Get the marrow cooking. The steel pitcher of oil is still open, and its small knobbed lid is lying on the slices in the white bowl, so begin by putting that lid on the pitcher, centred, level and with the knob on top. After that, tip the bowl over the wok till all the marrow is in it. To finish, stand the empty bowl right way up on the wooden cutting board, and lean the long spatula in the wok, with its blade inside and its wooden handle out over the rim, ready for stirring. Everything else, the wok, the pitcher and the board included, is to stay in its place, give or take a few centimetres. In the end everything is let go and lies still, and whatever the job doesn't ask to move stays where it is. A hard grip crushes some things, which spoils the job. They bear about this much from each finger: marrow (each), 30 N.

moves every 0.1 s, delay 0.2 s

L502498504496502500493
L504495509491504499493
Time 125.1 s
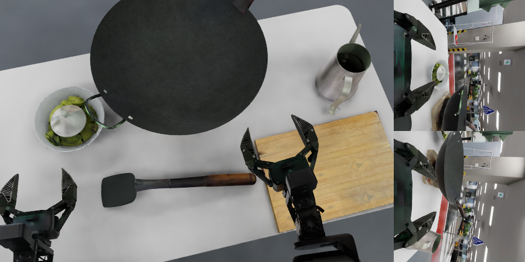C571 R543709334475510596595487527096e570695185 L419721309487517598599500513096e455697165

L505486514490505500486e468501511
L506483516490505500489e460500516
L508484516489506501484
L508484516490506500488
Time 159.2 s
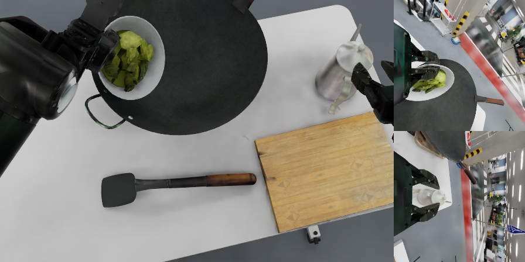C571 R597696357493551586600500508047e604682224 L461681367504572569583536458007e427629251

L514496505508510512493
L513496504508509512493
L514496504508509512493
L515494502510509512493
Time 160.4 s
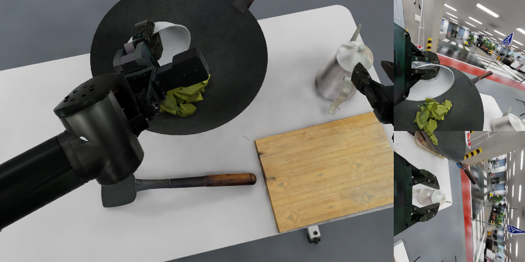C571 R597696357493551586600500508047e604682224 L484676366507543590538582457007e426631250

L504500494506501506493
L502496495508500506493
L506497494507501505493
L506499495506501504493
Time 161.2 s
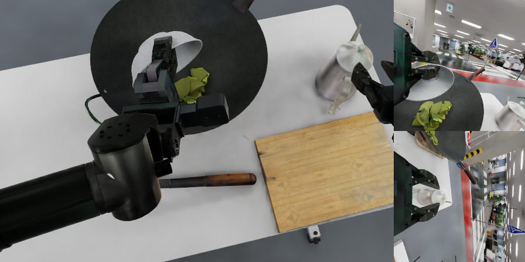C571 R597696357493551586600500508047e604682224 L491676359508529595523592470007e426634250

L502497497505501503493
L499497499503500502493
L497497502502499501493
L496496503e501506499
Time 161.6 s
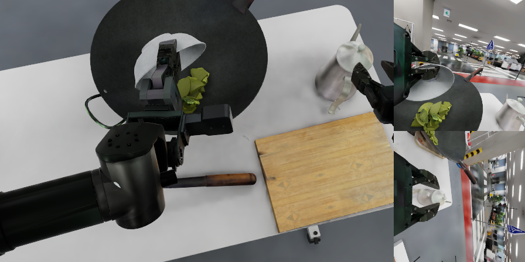C571 R597696357493551586600500508047e604682224 L494676357510525596520594473007e427635250

L496496503
L497497502
L496497502
L497498502
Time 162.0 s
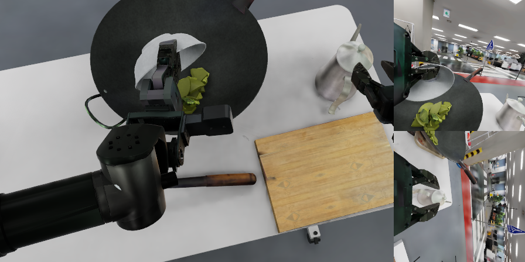C571 R597696357493551586600500508047e604682224 L494675357509525596519595474007e427636249

L498499502
L498499501
hold
hold
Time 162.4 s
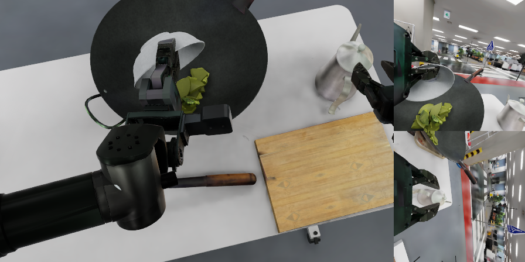C571 R597696357493551586600500508047e604682224 L493675358509524597519595475007e427636249

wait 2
L502494498498500495493
L504488496495500489493
L508483492493500485493
L512480488492500483493
L516481484491500482493
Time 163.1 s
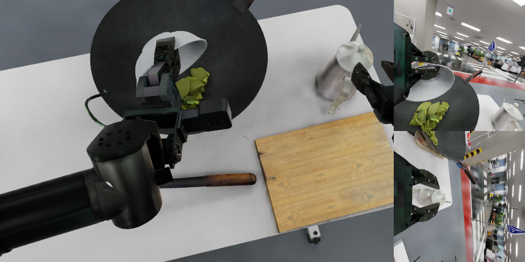C571 R597696357493551586600500508047e604682224 L493672357510528596528591471007e425636249

L518483482491500482493
L520487479491500483493
L521490478490500483493
L523495477489499483493
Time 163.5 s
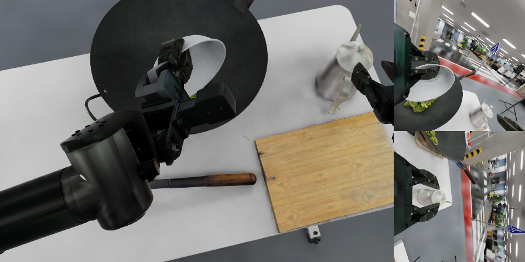C571 R597696357493551586600500508047e604682224 L499666350517537591549577459007e423639248

L524498476489499483493
L525505475489499483493
L524510476489499483493
L525516477488499484493e508516497
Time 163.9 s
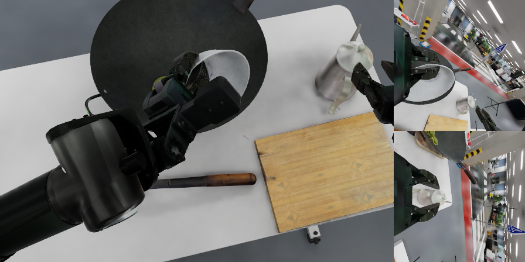C571 R597696357493551586600500508047e604682224 L507665340525546585566556450007e426645247

L524519477488498485493e505513497
L522522481488498487493
L522526481488498487493
L523526482489497487493
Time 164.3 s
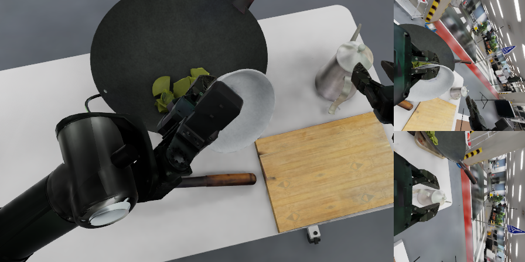C571 R597696357493551586600500508047e604682224 L515671331533553578577532445007e430653245

L523527483489498488493e505516493
L523528483489498489493e503512494
L521529484490497491493
L522531484490497491493
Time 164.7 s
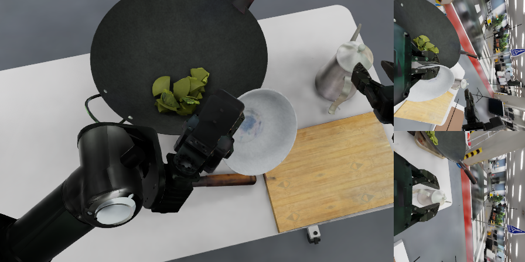C571 R597696357493551586600500508047e604682224 L524681325539559571583510446007e433661242

L525529483490498490493
L525529484491497491493e506512493
L525528484491497491493e505510494
L524529483491498492493
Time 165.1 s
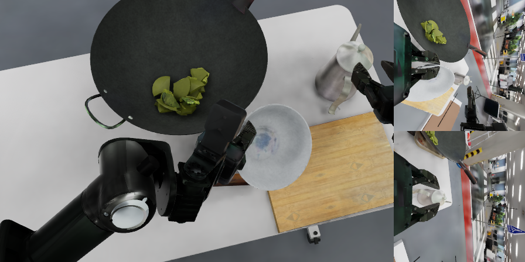C571 R597696357493551586600500508047e604682224 L531692320542562566587493451007e437668238

L524529485491497492493
L528528484491497491493
L528527484491496491493e511510493
L527527484491496492493e511508495
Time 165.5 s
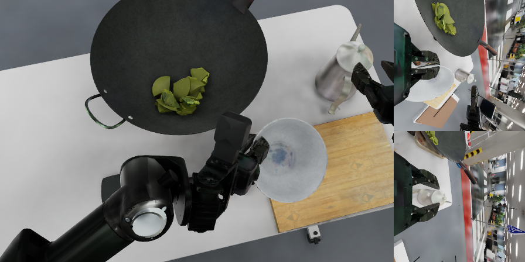C571 R597696357493551586600500508047e604682224 L539704315545565561588479457007e440673235

L526527485491496493493
L526527485491495492493
L526528485491495491493
L523530487490494491493e513509491
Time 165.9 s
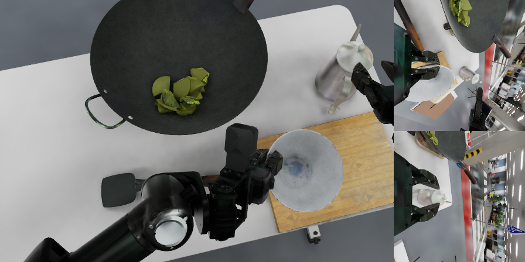C571 R597696357493551586600500508047e604682224 L548714311547567557588465468007e445677231

L520530489490493491493e511507493
L513518492494496495493
L509517492496499497493
L507517496498499497493
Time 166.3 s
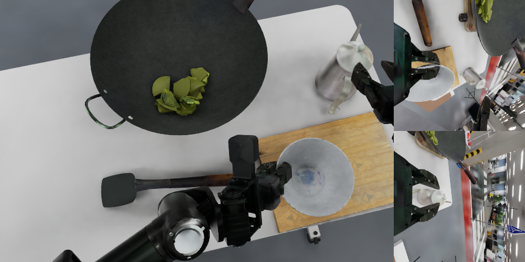C571 R597696357493551586600500508047e604682224 L554726308549569554586453482007e450681228

L505519496498499497493
L506513495498500498493e499497503
L506509497e498495506
L505508499
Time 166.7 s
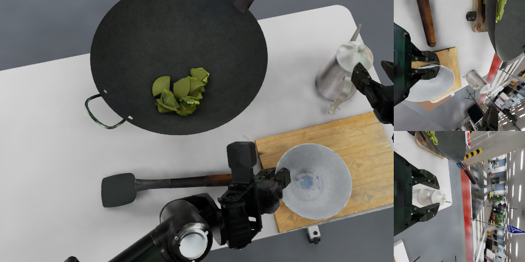C571 R597696357493551586600500508047e604682224 L555733307549569553586451485007e452683226

L503508499
L504506498
L506503497
L506503497e498496504
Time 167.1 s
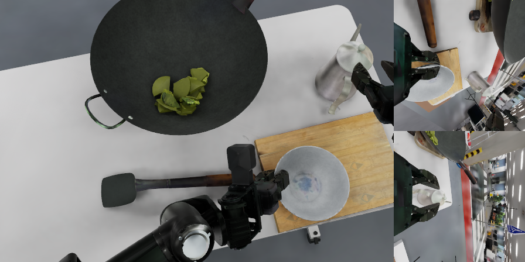C571 R597696357493551586600500508047e604682224 L555737307549569553586451485007e451681227

L506504497e498496505
L503504498
L503503499
L502502498
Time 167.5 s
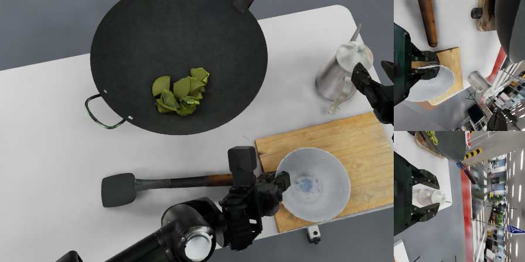C571 R597696357493551586600500508047e604682224 L556739306550569553585450485007e451681228

L502501498
L502501498
L502501498
L502501498
L502501498
L502501498
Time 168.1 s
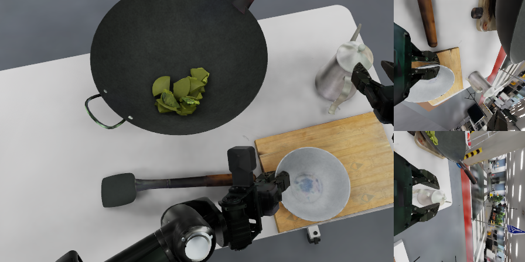C571 R597696357493551586600500508047e604682224 L556739307550569553585450485007e451681228

L501500498500500499525
L500499499500500499525
L499499499500500500521
L499499500500500500509
L493490497
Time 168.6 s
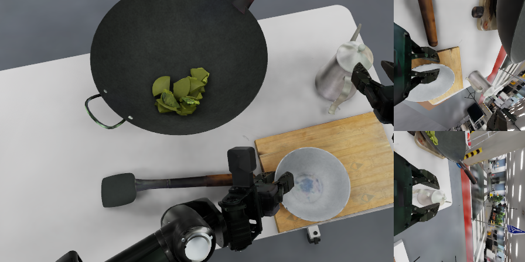C571 R597696357493551586600500508047e604682224 L556739306550568553585449485026e451681228

L487482494e480496503
L480476494502498501500e474496501
L476474493504498503500
L485482494503499502500
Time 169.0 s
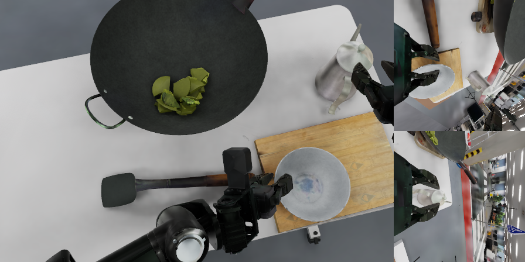C571 R597696357493551586600500508047e605681224 L553735304550569553585449486031e446680228

R490503494500496499500 L480488497503498502500
R481506489501492499500 L469491498505497503500
R474509485501489499500 L463494499505496504500
R472511482501487498500 L464496497505497504500
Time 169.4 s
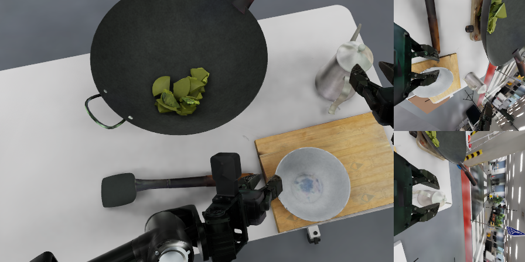C571 R595696355490550586599500511047e605681222 L544728302546568557587453485031e437680227

R471511482501487497500 L465496497505497503500
R471513481500488498500 L463499497504497504500
R470512481501487498500 L464499496504497504500
R471511482501487498500 L464497497504497503500
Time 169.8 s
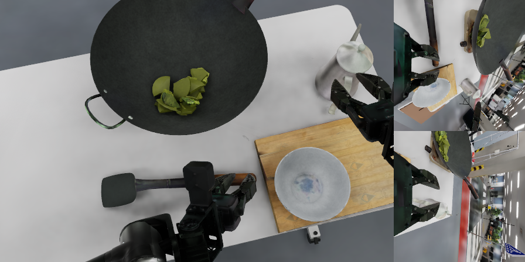C571 R583700349476549584596498529047e610680215 L529726302540566564590459486031e426680222

R471512481500487498500 L465498496504497503500
R471511482501487498500 L464497497505497504500
R471512482501487498500 L464497497504497504500
R470513481501488498500 L464497497504497503500e480498479
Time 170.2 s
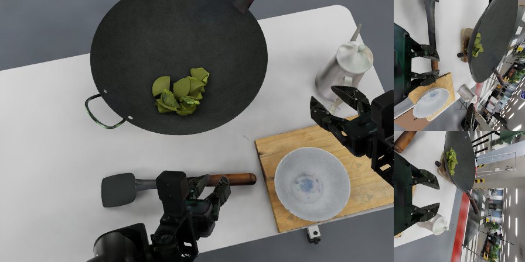C571 R570703342461548579588495547047e613678210 L515725301534563570593465487031e416678216

R470512481501488498500 L464496497505497503500e481498477
R469512481500487498500 L464497496504496503500
R470511482501487498500 L464496497504496504500
R471511482501487498500 L464495497504497504500
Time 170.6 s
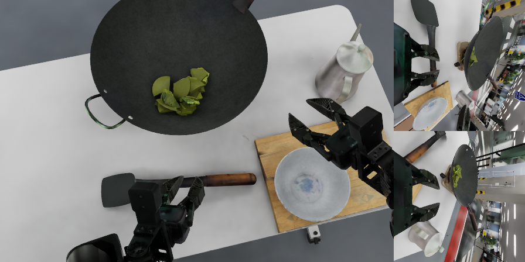C571 R558707334448547571578492562047e615676207 L500724300528560575595470489031e408676208

R472514481500487498500 L464495497504497503500
R472512482501487498500 L464495497505497503500
R471512482501488499500 L464495496505497504500
R471511482501488499500 L464495496504497504500
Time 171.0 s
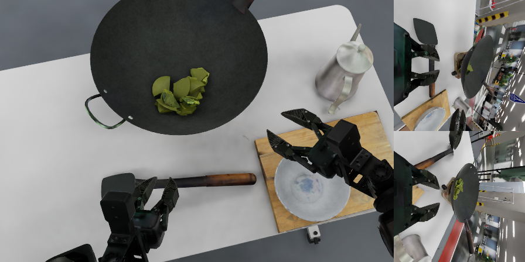C571 R545711327437548561564489576047e617674208 L485723299521557580597475492031e399672202

R471511482501487498500 L464495497504497503500
R471511483501487498500 L464495497504497503500e487490477
R470510484501487498500 L464495496504497504500e488490477
R470511483501487498500 L464495496504497504500
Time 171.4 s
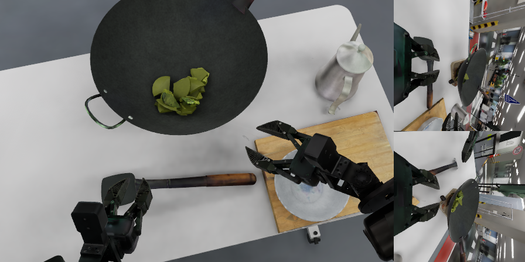C571 R533715319427548549549486586047e617674211 L471721298515552584598481494031e393666194

R471510483501487498500 L464495497505497503500
R471510483501488498500 L464496496505497503500
R471509484501488499500e489508511 L464497495504497504500
R470510483501487499500 L463497496503497504500
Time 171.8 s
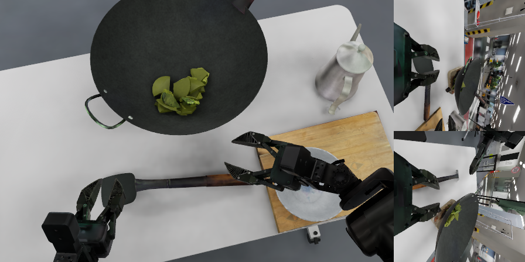C571 R520720312420550535531484594047e615675216 L456718297510547588599485497031e388661186

R469510484501487499500 L462497497504497504500
R468509484501487499500 L462497498504497504500
R468509483501488499500 L463498496504497504500
R469509483501487499500 L462497497504497504500
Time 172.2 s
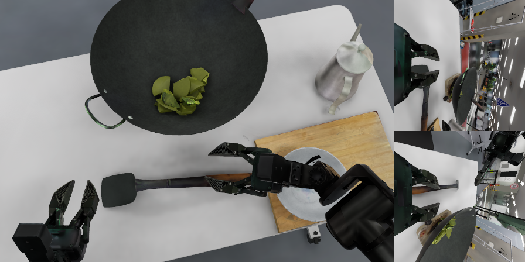C571 R509724305416551520512481598047e611677221 L442717296504542591599490500031e384655181

R475506487501490499500 L463499496504497504500
R483504493501494500500 L466498497504497504500
R490502495501496500500 L477500497502498503500
R496502499 L482500498501498503500
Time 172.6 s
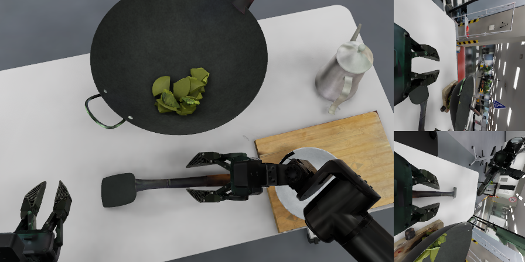C571 R498727299415552508496480598047e606680226 L427715295499536593600495504031e382649177

R497499501 L483499498502499502500
R498500500 L482499498502499502500
L485500498
L489499499501499501500
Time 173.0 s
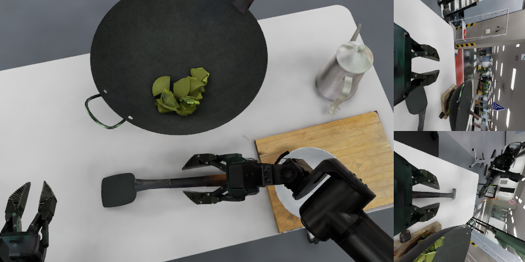C571 R497727298415552506494479598047e605680227 L420715295496534594600497506031e381647175

L492500499
L494500499
L493499499501499501500
L491499499
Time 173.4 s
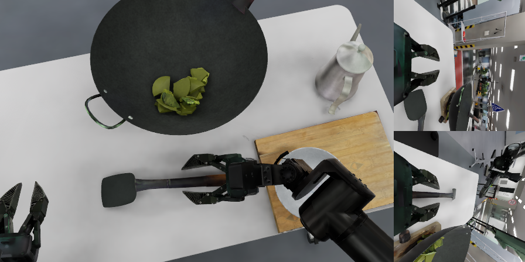C571 R496727298415552506494479598047e605680227 L416715295494533594600498507031e381646175

L491500498501499502500
L493500499
L496501499
L497500499
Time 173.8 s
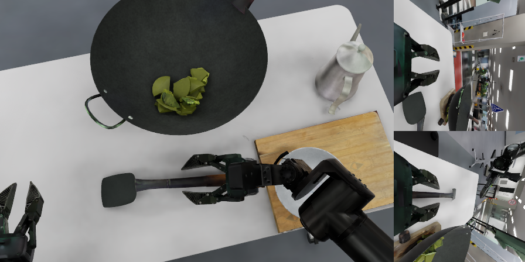C571 R496727298415552506494479598047e605680227 L414714295493531595600499508031e381646174

hold
hold
hold
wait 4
R495509500
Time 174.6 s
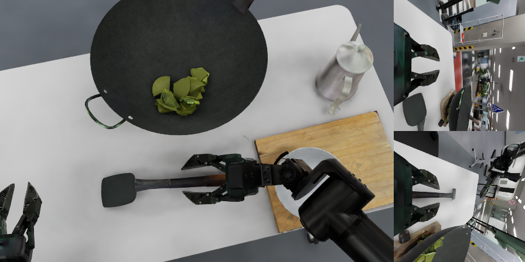C571 R496727298415552506494479598047e604681227 L413715294493531595600500508031e381645174

R490518500
R485526500
R484528501499499500500
R485526502
R488523503
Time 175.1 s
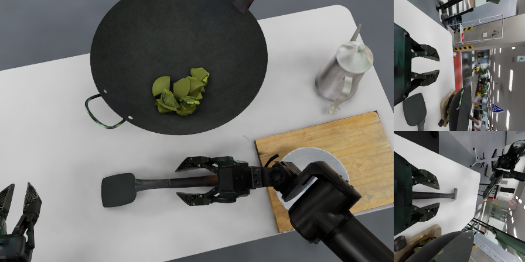C571 R492735299415552506494479598047e600683228 L413715294493531595600500508031e381645174

R491516503
R494512502
R497506502500500500460
R499502500500500500460
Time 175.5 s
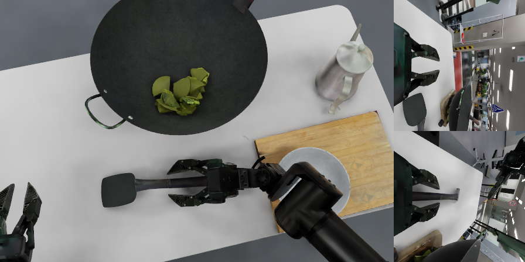C571 R487743300415552505493480598047e593686230 L413715294493531595600500508031e381645174

R500500500500500500462
R500500500500500500477
R500500500500500500477
R500500500500500500477
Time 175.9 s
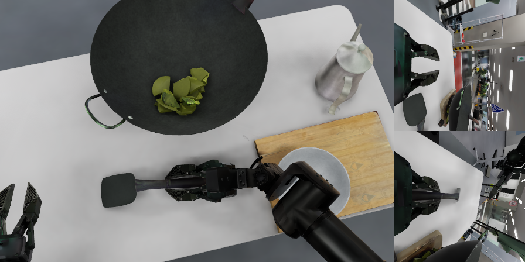C571 R486744300415552505493480598024e592686231 L413715294493531595600500508031e381645174

R500491500
R500482500
R501471501
R501466502
R500472501
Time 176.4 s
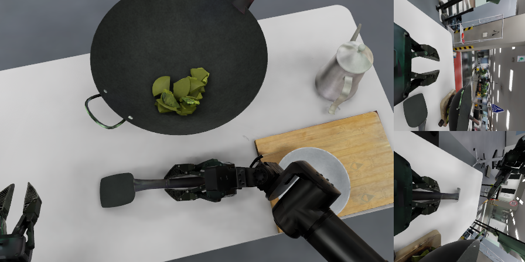C571 R486740299415553504493480598024e593686231 L413715294493531595600500508031e381645174

R500480500
R501490500
R501495501
R502498500
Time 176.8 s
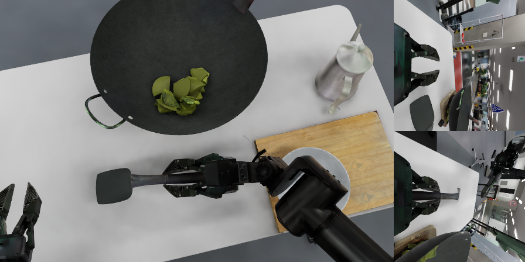C571 R486731300415553505493480598024e596684231 L413715294493531595600500508031e381645174

R502498500
R501498501
R501498501
hold
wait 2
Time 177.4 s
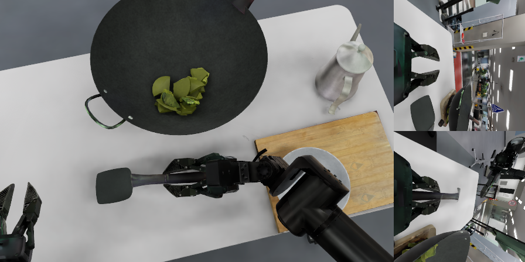C571 R486731300415552505493480598024e597684231 L413715294493531595600500508031e381645174

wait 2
R500488500501500502490
R500477500501500504490
R502461502501501507490
R504449503502502508490
R508444508502504506490
